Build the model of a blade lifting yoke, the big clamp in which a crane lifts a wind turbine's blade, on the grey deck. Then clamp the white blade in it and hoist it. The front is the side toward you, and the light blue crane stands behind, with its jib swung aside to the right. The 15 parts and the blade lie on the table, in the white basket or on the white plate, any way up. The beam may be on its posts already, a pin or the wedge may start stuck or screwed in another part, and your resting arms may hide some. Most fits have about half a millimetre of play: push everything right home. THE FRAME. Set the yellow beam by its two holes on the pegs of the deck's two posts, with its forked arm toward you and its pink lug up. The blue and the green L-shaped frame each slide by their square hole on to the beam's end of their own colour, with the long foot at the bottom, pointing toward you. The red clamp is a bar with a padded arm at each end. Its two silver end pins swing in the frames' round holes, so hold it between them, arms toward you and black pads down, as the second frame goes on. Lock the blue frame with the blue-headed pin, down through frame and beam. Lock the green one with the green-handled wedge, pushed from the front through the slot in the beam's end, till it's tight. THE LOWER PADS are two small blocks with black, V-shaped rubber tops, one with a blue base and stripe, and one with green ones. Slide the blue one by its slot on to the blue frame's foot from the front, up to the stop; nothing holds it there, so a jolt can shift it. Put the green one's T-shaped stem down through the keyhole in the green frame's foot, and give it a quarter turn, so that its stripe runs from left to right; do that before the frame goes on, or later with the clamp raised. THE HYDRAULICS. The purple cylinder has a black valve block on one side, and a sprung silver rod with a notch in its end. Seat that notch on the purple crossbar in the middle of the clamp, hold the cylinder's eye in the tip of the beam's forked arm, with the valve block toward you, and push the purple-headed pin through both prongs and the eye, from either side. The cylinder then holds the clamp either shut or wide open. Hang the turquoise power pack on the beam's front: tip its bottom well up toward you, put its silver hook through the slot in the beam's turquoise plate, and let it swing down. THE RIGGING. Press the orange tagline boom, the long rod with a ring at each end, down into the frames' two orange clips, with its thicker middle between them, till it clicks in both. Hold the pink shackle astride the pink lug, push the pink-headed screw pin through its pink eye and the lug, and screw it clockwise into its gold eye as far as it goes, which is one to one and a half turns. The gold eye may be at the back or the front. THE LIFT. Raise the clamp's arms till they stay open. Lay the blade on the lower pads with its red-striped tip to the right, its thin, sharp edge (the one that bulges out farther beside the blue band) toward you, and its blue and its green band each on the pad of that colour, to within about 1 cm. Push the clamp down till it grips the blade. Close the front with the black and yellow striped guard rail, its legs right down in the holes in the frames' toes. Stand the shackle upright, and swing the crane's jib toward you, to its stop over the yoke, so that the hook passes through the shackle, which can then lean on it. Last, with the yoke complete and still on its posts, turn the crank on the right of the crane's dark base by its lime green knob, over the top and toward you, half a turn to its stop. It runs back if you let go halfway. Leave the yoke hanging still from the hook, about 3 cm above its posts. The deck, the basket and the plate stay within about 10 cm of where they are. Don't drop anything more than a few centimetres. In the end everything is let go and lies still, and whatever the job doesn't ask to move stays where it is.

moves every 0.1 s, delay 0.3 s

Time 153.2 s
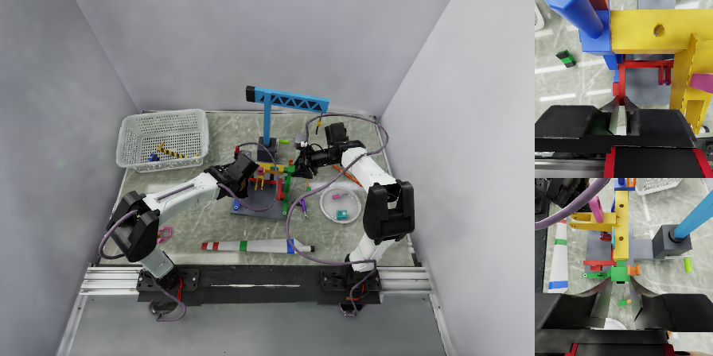C560 R529702373413549508511503599032 L483715358506584554599500488011

R479496500503497503490
R479496500503497503490
R500500500500500500490
hold
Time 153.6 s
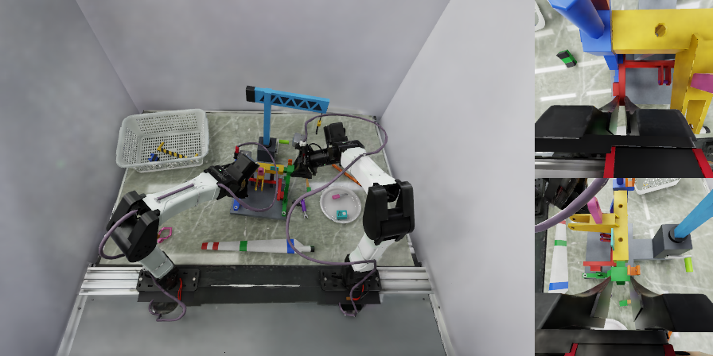C560 R528702373414550509512503599032 L483715358506584554599501488011

hold
R497500499
R497500499
R497500499502499500490
R498500500
R499500501503499501490
R500500501503499501490
R500500501503498501490
R500500501504498501490
R500500501504498501490
R497498500503498502490
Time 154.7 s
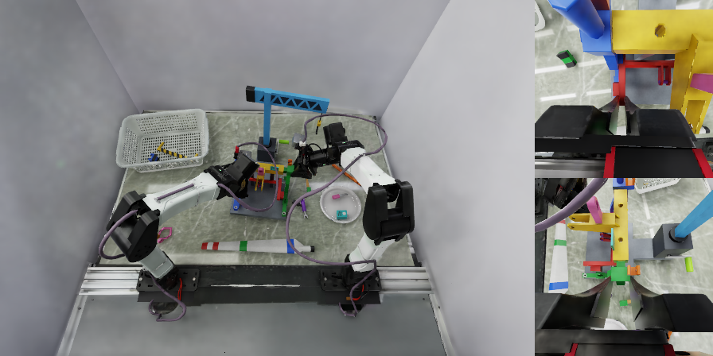C560 R528702373414551509512503599032 L483715358506584554599501488011

R494497499503497503490
R493497499503497503490
R493496499503497503490
R491495499503497504490
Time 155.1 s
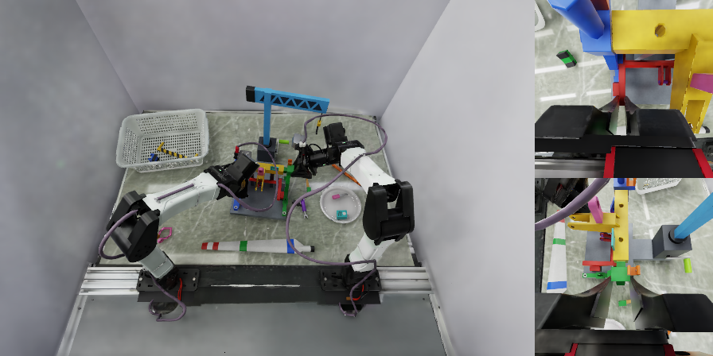C560 R528702373414550508511502599032 L483715358506584554599501488011

R490495499503497504490
R488496500503497504490
R487495500503497504490
R485495500502497503490
R484495500502497503490
R484495500502498503490
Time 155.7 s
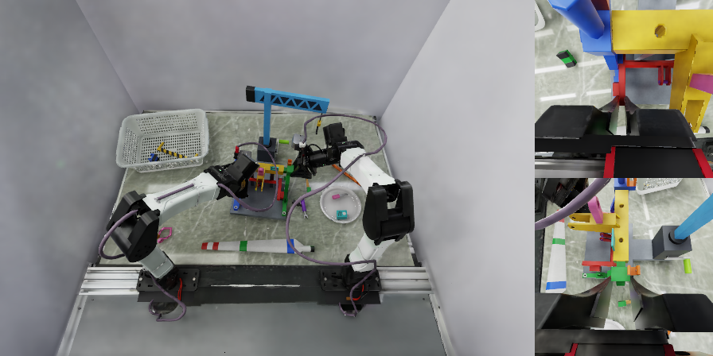C560 R528702373414550508510501599032 L483715358506584554599501488011

R485495500501498504490
R485495500501498504490
R486496500501498503490
R487496500501498503490
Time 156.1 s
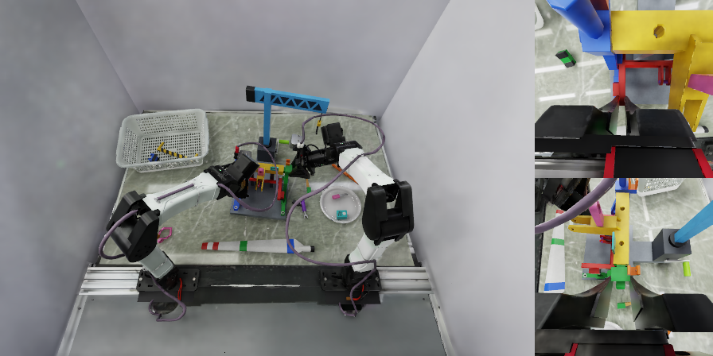C560 R526702374414550508509500600032 L483715358506584554599500488011

R488496500501498503490
R489496500500498503490
R489496500500499503490
R490496499501498503490
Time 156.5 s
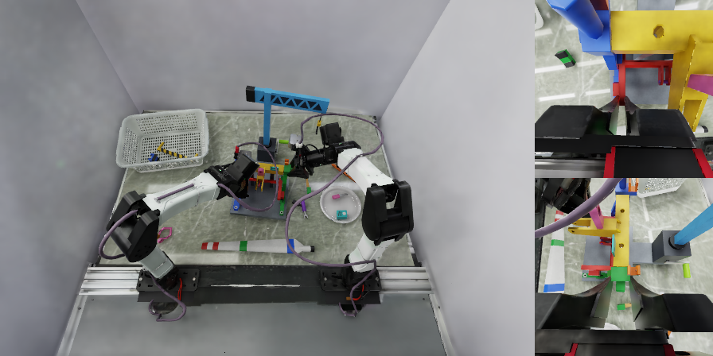C560 R525702374414550508509499600032 L483715358507584554599500488011

R491496499501498503490
R491496499501498503490
R494497499501499502490 L499500500500500500514
R496499499500499501490 L499500500500500500512
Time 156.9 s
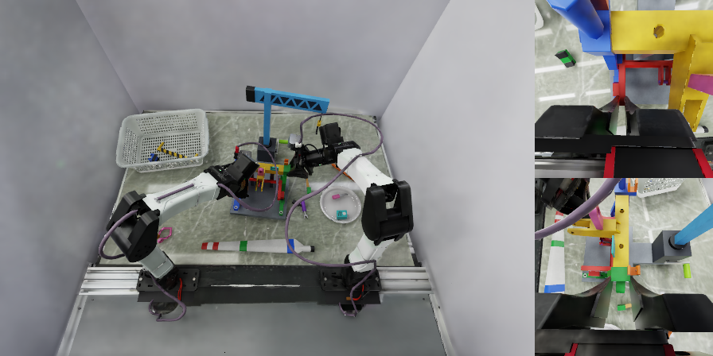C560 R525702374414550508510500600032 L483715358506584554599500488011

R497500499 L499500500500500501511
R497499499501499501514 L497501497
R497499499501499501512 L495502496
R497500499501499501512 L496502496
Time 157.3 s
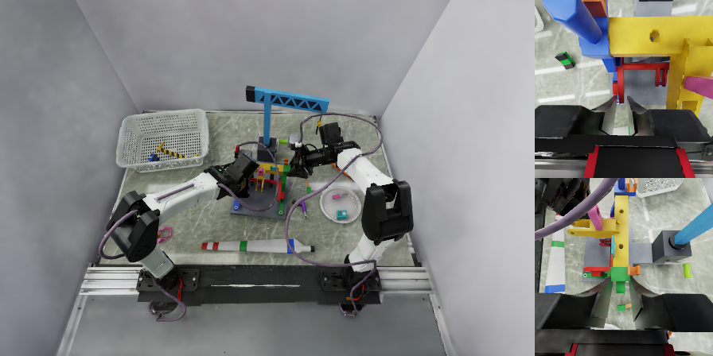C560 R525702374414550509510500599032 L484715359508583555599499488022

L496502496
L496502496
L496502497
L497501497
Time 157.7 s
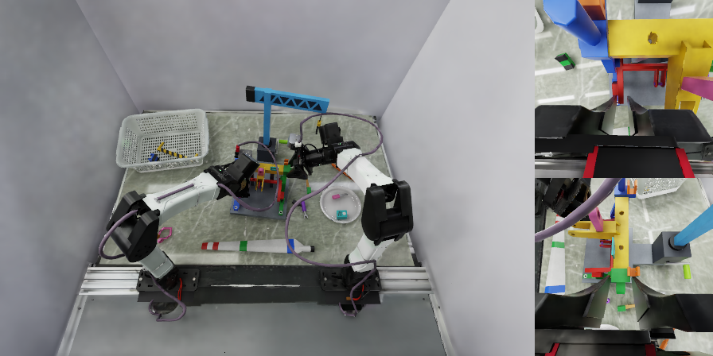C560 R525702374414550508510500600043 L484715359508583555599499488022

hold
hold
R499500498
R499499498
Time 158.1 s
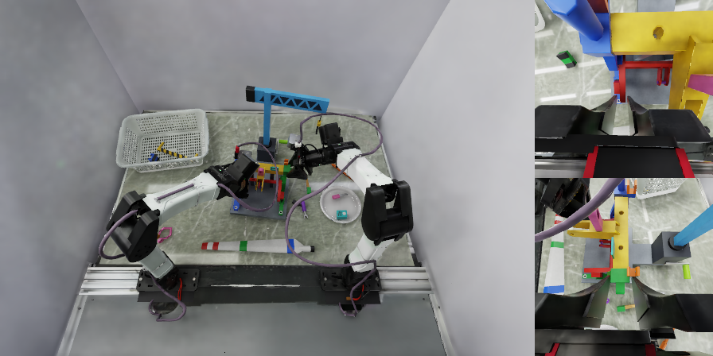C560 R524702374413549509510500600043 L483715358506584554599501488022

R499499498
R499499498
R499499498
R499499498
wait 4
R505498495498499499500 L499495496499500500500
R510496492497498499500 L498490491498500501500
R520490490497498499500 L497479485497502501500
R530484491497499499500 L495471481497503501500
R537479496497502499500 L482471478495507501500
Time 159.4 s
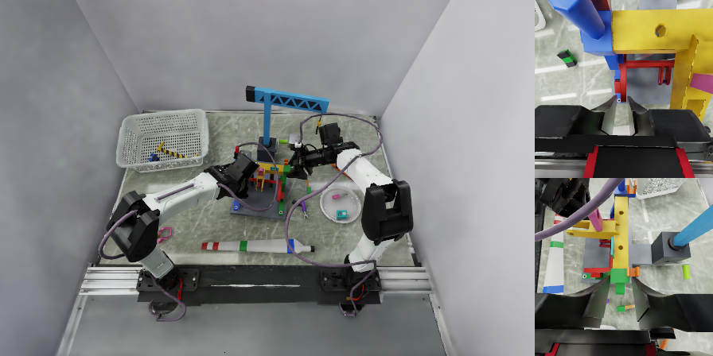C560 R524702374413549508509500600043 L482715358505584553599501488022

R541478498497505499500 L470477476492511502500
R536486497496506497500 L470488479491511503500
R536492500495510495500 L464498478490512504500
R538496502494514493500 L461506476489513504500
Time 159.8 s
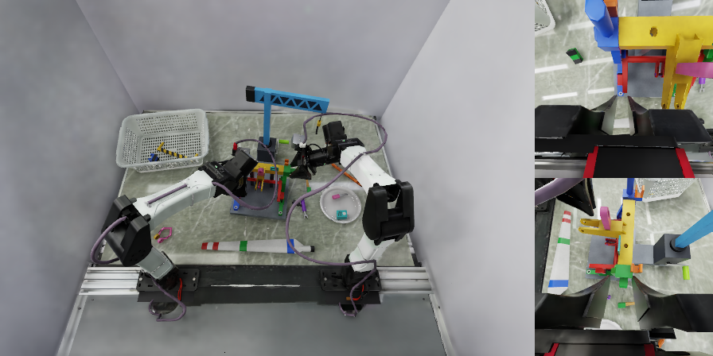C560 R528699372412548505505499600044 L481707355506585553599501487022

R544497505494518492500 L455509472488514504500
R540499505494517492500 L465509476490512503500
R541505504492519491500 L467511476490512503506
R543512502489520490500 L466514475489513503506
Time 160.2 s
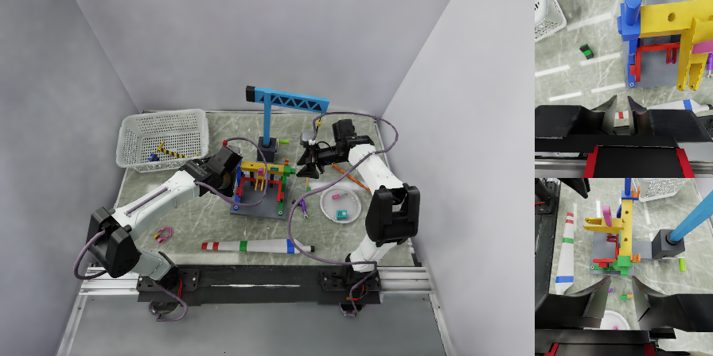C560 R534695371412548508509500600044 L471702352508587548598502480022

R549516502488523488500 L457518473488513503505
R544516503489521489500 L466514476490511503500
R543516502490521489500 L469514476491513502500
R542517502490522489500 L469516476491514501500
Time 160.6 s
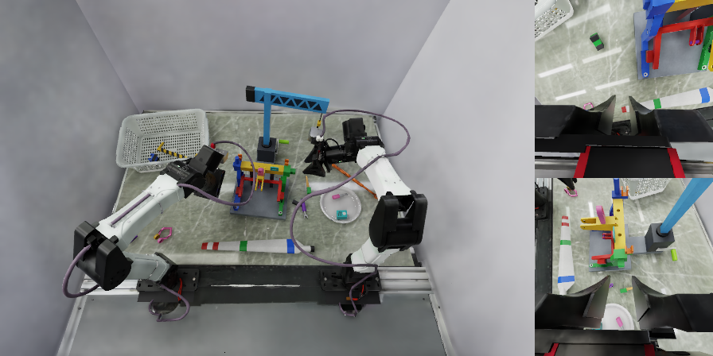C560 R539692372414549516519501598044 L459703348509590543597503474028

R547519503489525488500 L462520473489514501500
R542517505491522489500 L469517477491511501500
R541517505491522489500 L473516477491513501500
R540519505491523490500 L472518477491514500500
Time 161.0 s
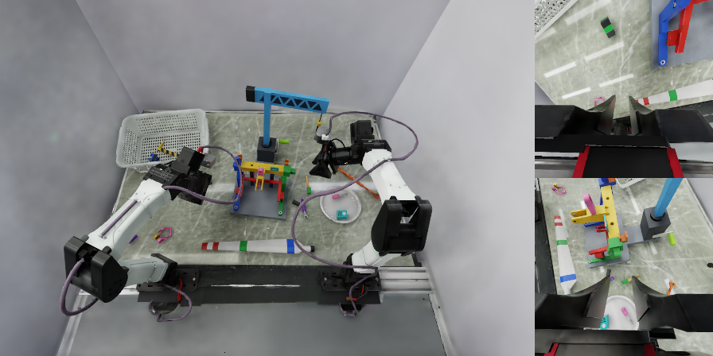C560 R546693372419553523531506595044 L447704345508592539595504469028

R543521504490525489500 L464521475490514500500
R540519504491523490500 L471518478491512500500
R539518505492523490500 L475518478491514499506
R537519504492524490500 L475519478491514499506
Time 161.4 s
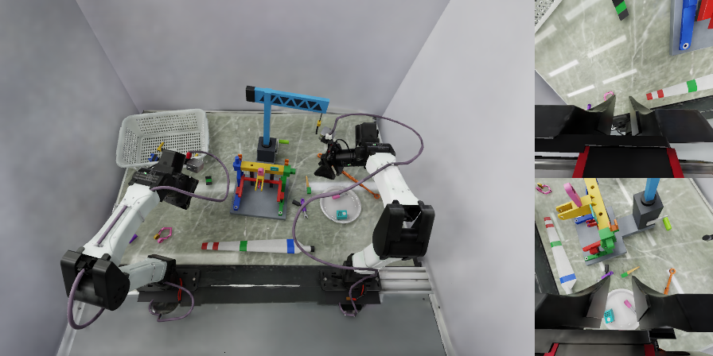C560 R551695372424558531543509590044 L435706341507594535593506464028

R539522504491526489500 L467523476491513499505
R537519504492524490500 L474520478492511499500
R535519505493524490500 L477520479492512498500
R533520505492525490500 L477520479492513497500
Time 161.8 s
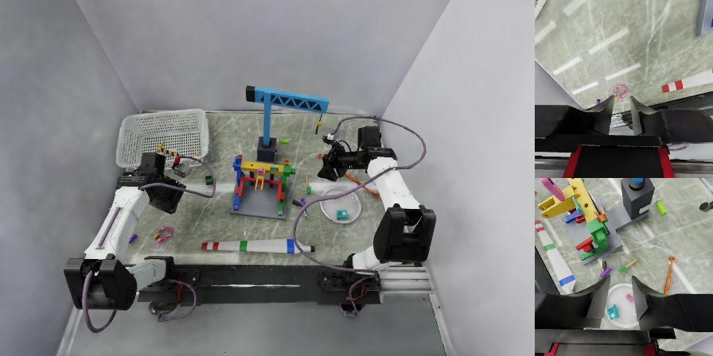C560 R555698372430562537554511584044 L424709338505595530591507460034

R532522504492527489500 L471524477490512497500
R530519504493524490500 L478523478490511497500
R527520504493525490500 L481525479490513496500
R525521504493526490500 L480526478490513496500
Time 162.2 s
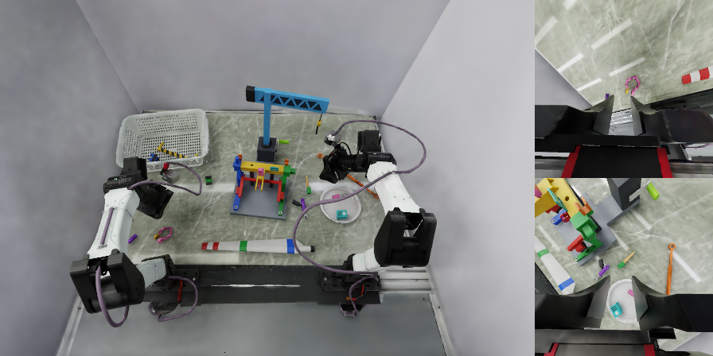C560 R558701372438566542565513575044 L412712334503597526590509457035

R524523503492527489500 L474528476489511496500
R521526502491530489495 L473530476488512497500
R519527503491532488495 L472530477488514497500
R520523503493529489500 L481524482491512498500
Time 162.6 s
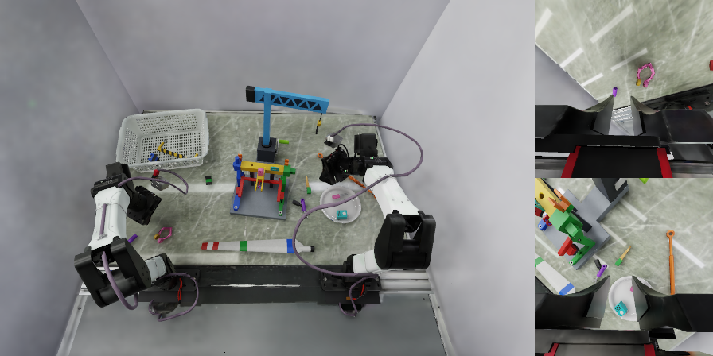C560 R559706371447571547575514564044 L401716330501598518587507452035

R518523504493530489500 L483523483492512498500
R516526504492533488500 L486521484492512498500
R510530503491535487500 L489521484492510497500
R508533502490535487500 L494520485493508497500
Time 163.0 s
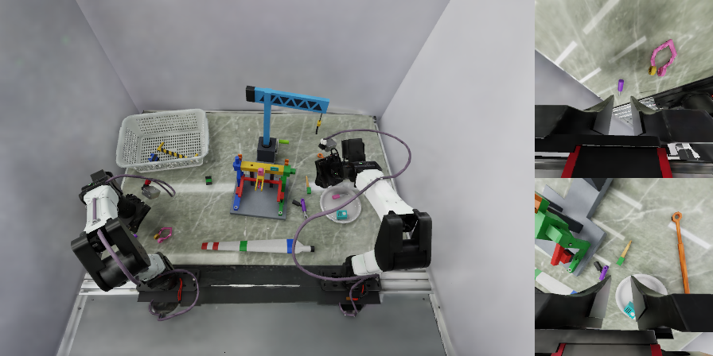C560 R556712370459577548585514551040 L391722324502600508584503446035

R515530503491531488500 L500515489495507496500
R519527504493530488500 L505512491496506496500
R519521506495527488500 L507512492497504495500
R517519506496525488500 L508511492497503495500
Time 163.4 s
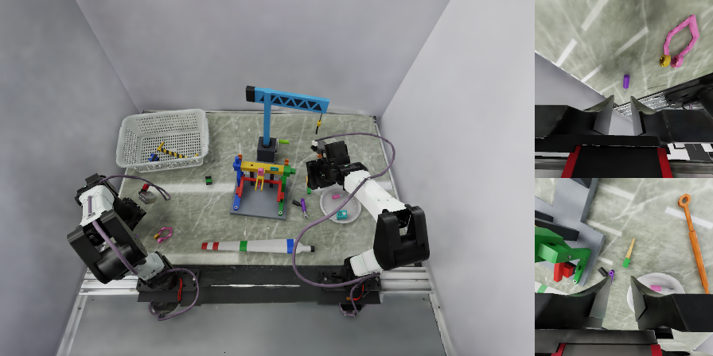C560 R550717369471583548593513535040 L385725322500600502581501441035

R518516507497521489500 L509511492497502495500
R520511509498520489500 L509511492497502494500
R520508511499519490500 L509510493498502495500
R519507511499518489500 L507506495499501496500
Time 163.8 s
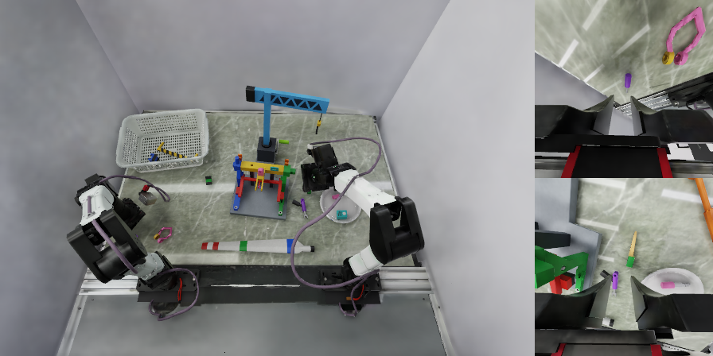C560 R547722367480587545597511521040 L385725322499600502579502439035

R518506511498517489500 L505503499
R519506510498517489500 L503500501
R520506509499516489500 L502500501
R523505508499514489500 L502499501
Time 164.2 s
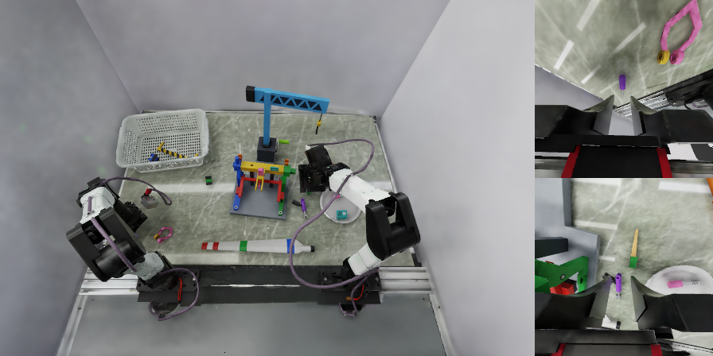C560 R545724367485588545599510513040 L386728320502600498578497438035

R525505508500513489500
R527503509500512490500
R527503509500511490500
R526503509500510490500
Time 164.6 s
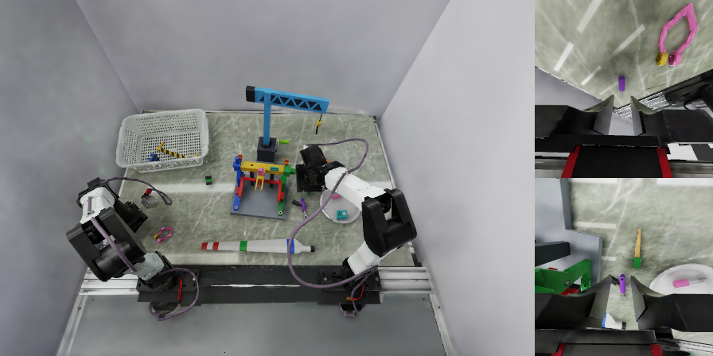C560 R543725367488589544599509509040 L387728320504600499578497438035

R526503509500510490500
R524503508500509490500
R522502506501508492500
R518500505501506493500
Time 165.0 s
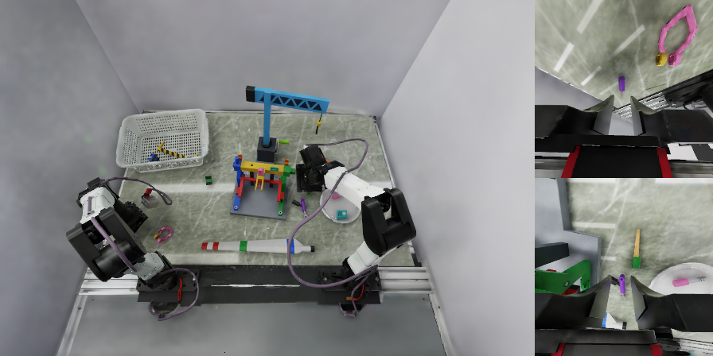C560 R543725367489590543599508507040 L387728320504600500578497438035

R513499504502504495500
R507499502501502497500
R502499502
hold
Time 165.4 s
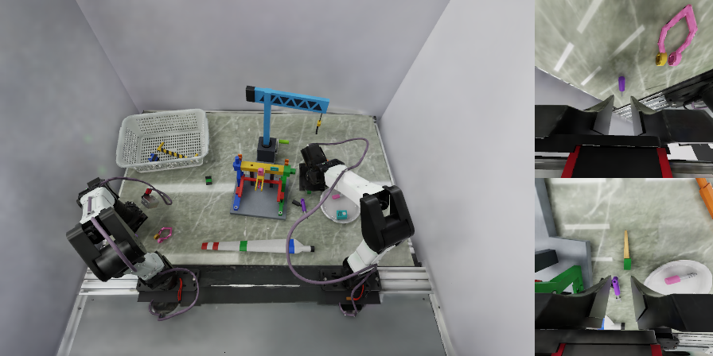C560 R548726369498590543600502501040 L387728320504600500578497438035

hold
hold
hold
hold
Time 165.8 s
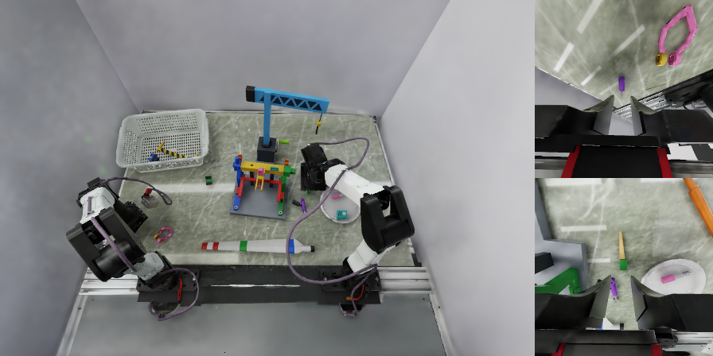C560 R549726369500590544600500499040 L387728320504600500578497438035

R500503502502500501500 L498502502501499502500
R500505505503499501500 L497505503502499503500
R502510507504499500500 L497510502502499503500
R503515506504499500500 L498515500502499503500
R504521504 L499518498
R504522501 L499518499
R503517501 L498514500
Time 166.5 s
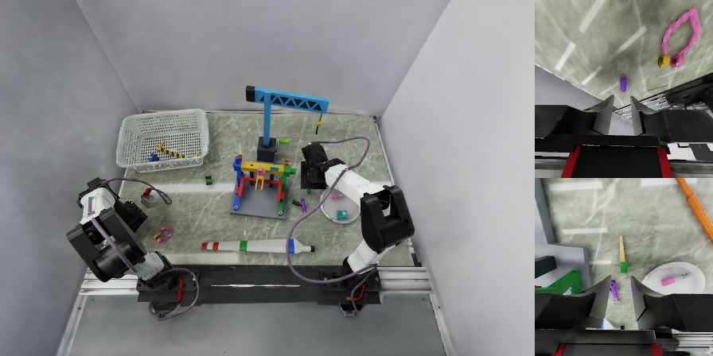C560 R549726371500589546600501499040 L386729320503600501579499438035

R502515501 L498513500
R502514500 L499513499
R503516500 L500515498
R503515498500498498500 L501514497
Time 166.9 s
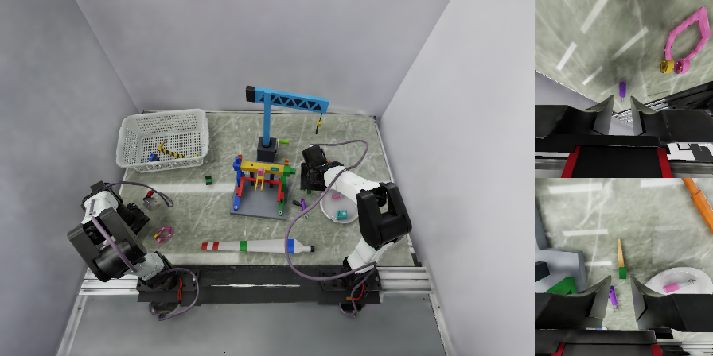C560 R549730372500588547600501498040 L386732320501600503579501439035

R503514498499497498500 L501514497
R503514497499497498500 L502514496
R503512497499497498500 L501512496
R503510496500498498500 L502511496497500499500
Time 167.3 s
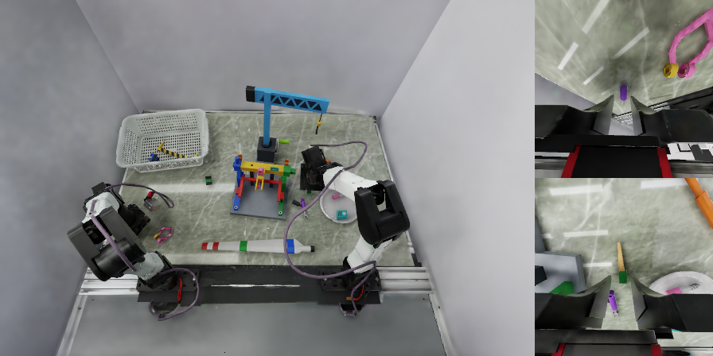C560 R549733373500588548600502497040 L386734321501600504579502439035

R503508496 L501508497497500499500
R503507496 L501508497
R503507495 L501506498
R503507495 L500506498
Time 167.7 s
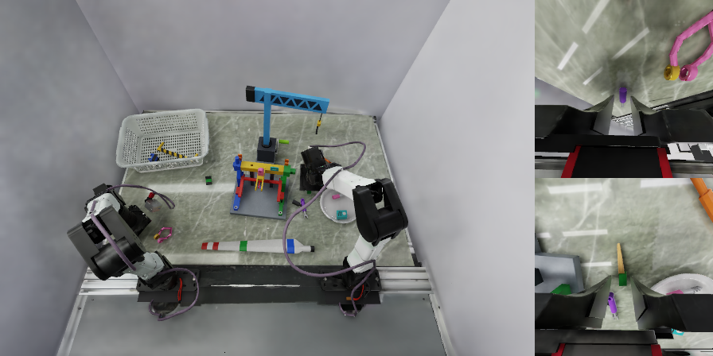C560 R549734374500588547600501498040 L386736320501600503579501439035

R503506495 L500505498
R501502498 L500504498
L501502498
L501501498
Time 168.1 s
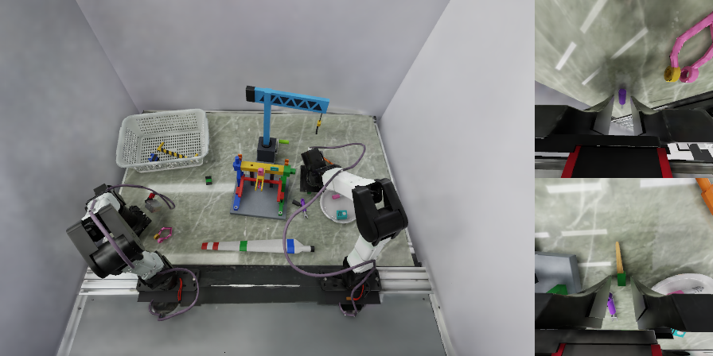C560 R550736373501588547600500498040 L386737320502600502579500439035

hold
hold
R500500499499499500460 L500500499500500500465
R500500499499499500460 L500500499500500500465
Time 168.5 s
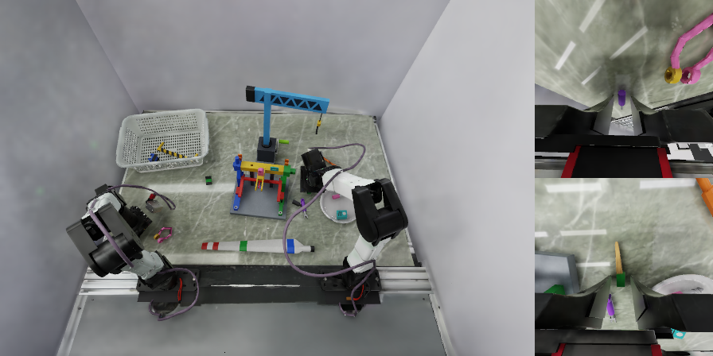C560 R550736373501588548600500499040 L387738320501600501579500439035

R500500498499500500475 L500500500500500500479
R500501498499500500484 L500500500500500500488
R500502498499500500484 L500500500500500500488
R500501498499500500484 L500500500500500500488
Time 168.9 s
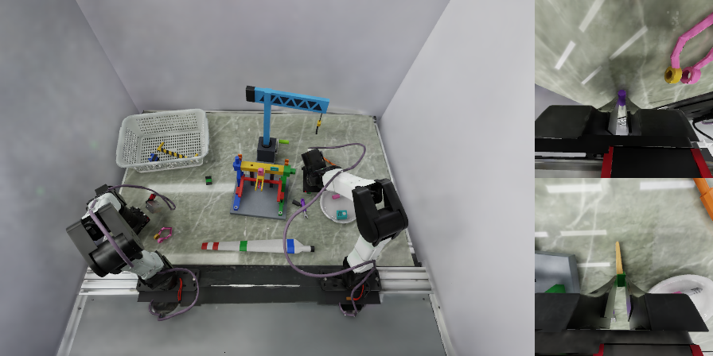C560 R550735373500588548600500500016 L387738320501600501579500439013

R500501498
R500501498
R500501498
R500501498
R500501498
R500501498
R500501498
R500501498
R500501498
hold
R500501498
R500501498
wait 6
L502494497499500499490
L505489495498501498490
L507479494498505498490
L507470496498509498490
L518466501500515499490
L529468504501520500490
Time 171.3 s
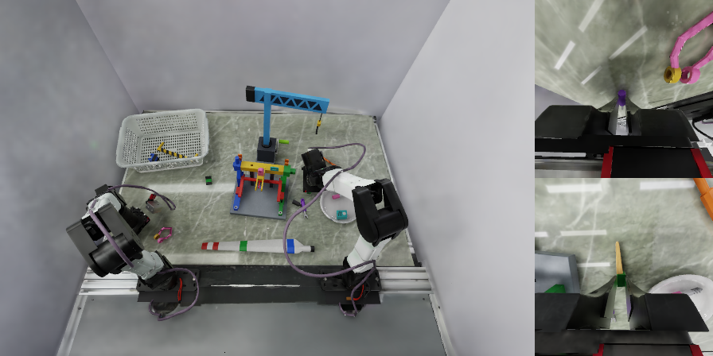C560 R550735373500588548600500500017 L387737319502600500579499439013

L542476502500519500490
L547482499499516499490
L547489494497512498490
L547493492496508498490
